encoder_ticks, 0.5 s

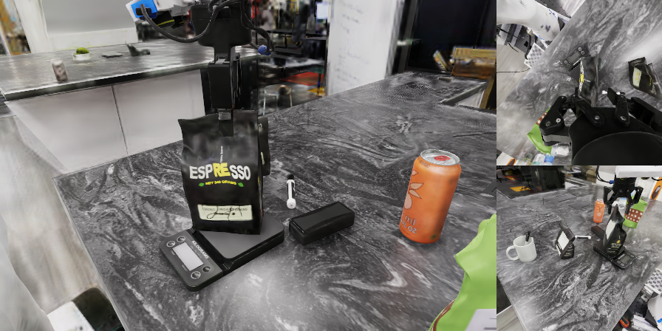R joints -10 -35 4 -134 0 97 45, 356 -36 218, -4 -4 -100, 79 61 -6, 71. Camera 36 -367 388, 65 60 -47, 66 -75 -3
1939,1654,2095,519,2049,3154,2562,71

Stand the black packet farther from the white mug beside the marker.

1942,1640,2106,510,2063,3147,2592,18
